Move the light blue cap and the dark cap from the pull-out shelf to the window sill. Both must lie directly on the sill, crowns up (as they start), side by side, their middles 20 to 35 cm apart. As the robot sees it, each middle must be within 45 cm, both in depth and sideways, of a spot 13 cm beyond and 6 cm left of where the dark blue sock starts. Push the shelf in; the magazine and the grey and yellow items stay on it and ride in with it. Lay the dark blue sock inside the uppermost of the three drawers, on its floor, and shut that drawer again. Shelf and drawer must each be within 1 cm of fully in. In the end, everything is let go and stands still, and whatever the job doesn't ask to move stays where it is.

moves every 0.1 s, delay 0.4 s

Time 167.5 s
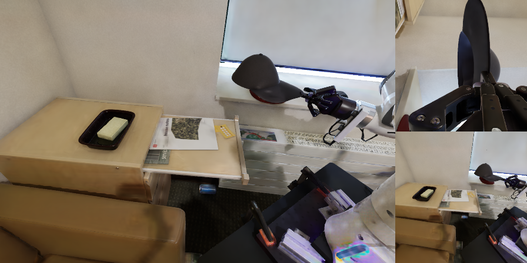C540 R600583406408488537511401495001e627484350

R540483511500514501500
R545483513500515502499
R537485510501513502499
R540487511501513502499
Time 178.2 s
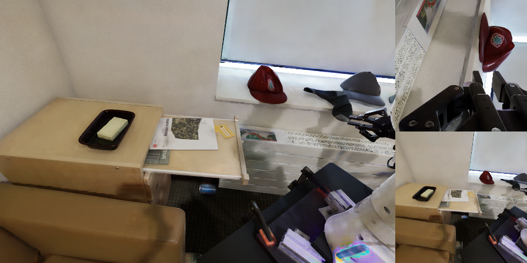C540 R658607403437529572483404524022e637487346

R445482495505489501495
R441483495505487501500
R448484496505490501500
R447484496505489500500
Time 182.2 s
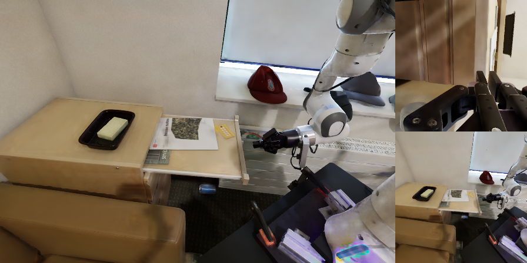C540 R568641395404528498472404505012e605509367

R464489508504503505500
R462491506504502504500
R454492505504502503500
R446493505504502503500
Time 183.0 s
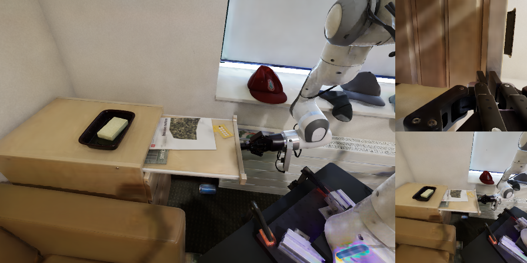C540 R554646397403523499477403503012e602515369

R452491502503503506500
R450491502503503506500
R448492503503503507500
R442492504503503507500
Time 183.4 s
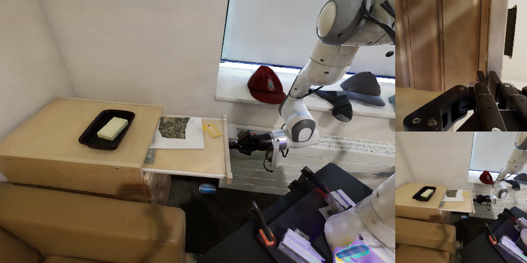C540 R541646399402521500479402503012e598516369

R452492503503502506500
R449492504504502506500
R447492504504502506500
R442492505503503507500
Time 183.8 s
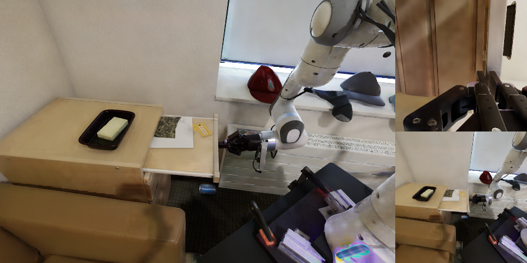C540 R530646399402518501482402504012e594518370

R451492504503503506500
R449492504503503507500
R447492505503503507500
R443492505503503507500
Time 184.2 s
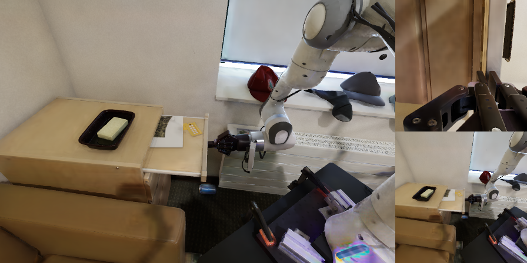C540 R519646400401515502485401504012e590520370

R452492505503503506500
R449492505503503506500
R447492505503503506500
R442492505503503507500
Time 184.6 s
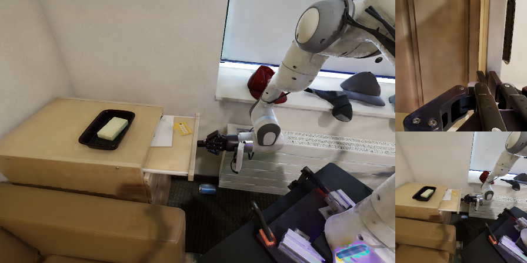C540 R507646401401511503489401504012e586523370

R452492505503503506500
R450492505503503506500
R451492505502503506500
R451492505502503506500
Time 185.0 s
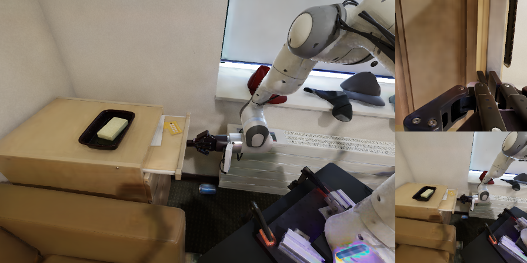C540 R496647401400508504492400503012e582527369

R454491505502503506500
R464491505502503505500
R468491504501503504500
R472491504501503503500
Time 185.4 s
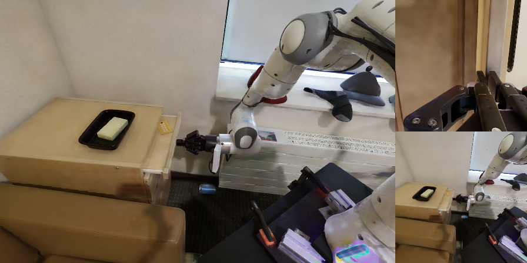C540 R485647402400505504495400502012e578531368

R473491504501503503500
R476491504501502503500
R477491504500502503500
R477491504500502502500
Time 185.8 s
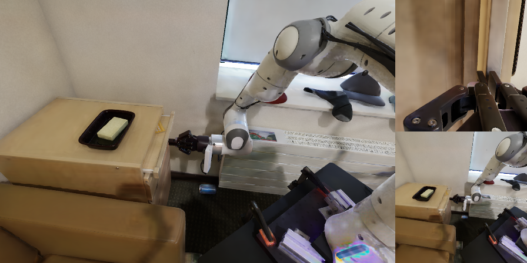C540 R477647402400503505498400501012e574534367

R477490504500503502500
R476490504501503502500
R477490503501503503500
R480490503501503503500
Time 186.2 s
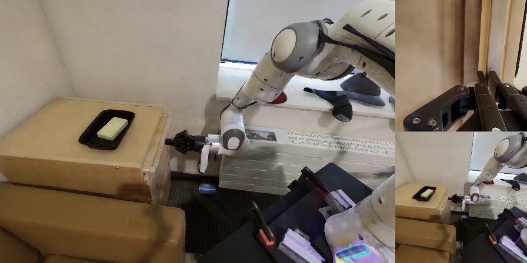C540 R474647403400502505498400501012e573536367

R483490503500503503500
R485490503500502503500
R487490503500502502500
R487490503500502502500
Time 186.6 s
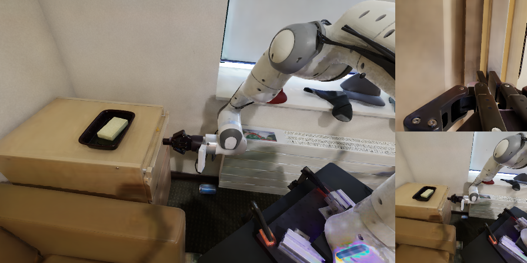C540 R471647403400502505498400501012e572536366

R487489502501502502500
R488490502501502502500
R491492501
R495494500
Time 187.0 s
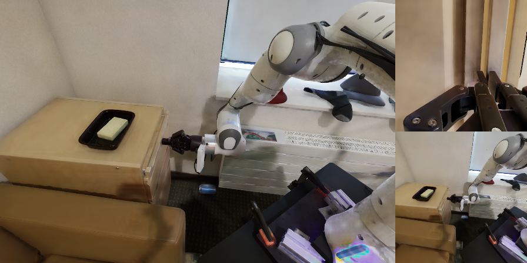C540 R470648403400502505498400501012e571537366

R496495500
R496495500
R501497499
R506499499
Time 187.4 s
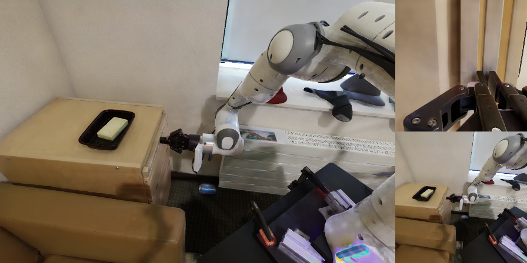C540 R468646404400501507499400502012e571537366

R505498499501501502518
R505498499501501504518
R504498499502501505535
R504498499502501507526
R504499499502501508537
R504500499502500508527
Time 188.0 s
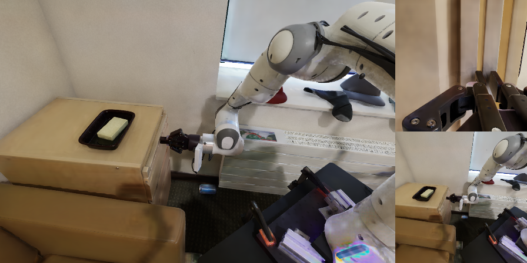C540 R468646404400501507499400502020e571537366

R505500499502500508538
R506500500502500508529
R502499499502500506520e498513497
R499498499502500505510e495509497
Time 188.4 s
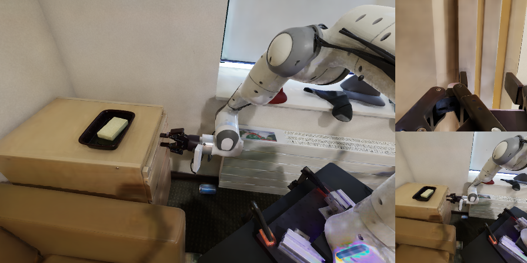C540 R467646404400497507503400502057e571539366

R495497499502500504500
R493498499502499503500
R496497499
R500496500
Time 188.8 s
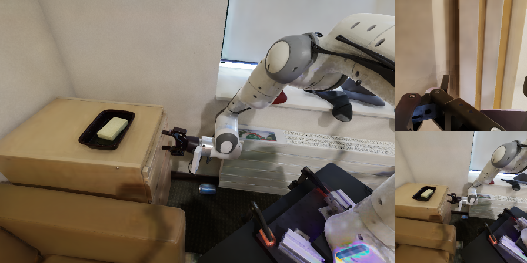C540 R466646404401492508508400502090e570542365

R504489500
R506482500
R505473500
R505465500e499465504
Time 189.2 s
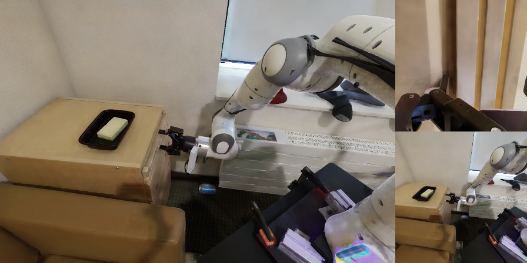C540 R462645404401491507509400500090e568543364

R505467500e499466504
R505472498
R505474497
R506474497501499503500
